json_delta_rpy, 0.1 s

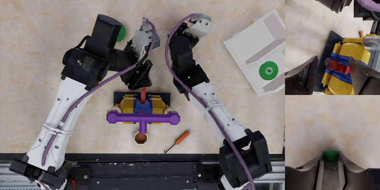R 549 -137 21, 84 -19 -51, -30 -95 -13, 25. L 390 -3 152, -12 -80 -58, -72 -33 61, 57. Camera 401 23 783, -11 -3 -99, 0 -100 3

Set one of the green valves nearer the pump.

{"right": {"position": {"x": 1.2, "y": -1.2, "z": -1.3}, "grip": 0.00}, "left": {"position": {"x": 0.1, "y": 2.9, "z": 1.3}, "grip": 0.64}}
